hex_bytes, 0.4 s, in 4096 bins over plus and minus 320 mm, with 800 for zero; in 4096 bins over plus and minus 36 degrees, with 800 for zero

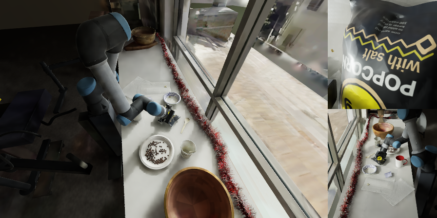R 31 807 605, 31 83 47, -47 56 -69, 85. Camera 836, 0 77 64, 100 0 0

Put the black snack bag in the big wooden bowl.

7FE8017FE7FC801802272
